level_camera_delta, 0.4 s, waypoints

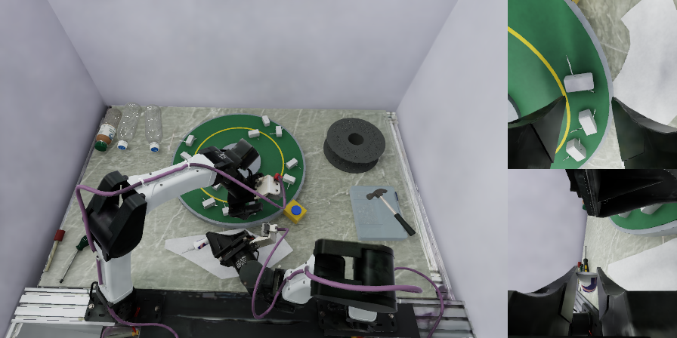R -106 752 276, -50 9 86, 35 93 10, 26. L -23 797 381, 46 88 -7, -5 -6 -100, 63. Camera 867, 0 84 54, 100 0 0

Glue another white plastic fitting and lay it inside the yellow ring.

R500500500500500500494 L506483514510496495501
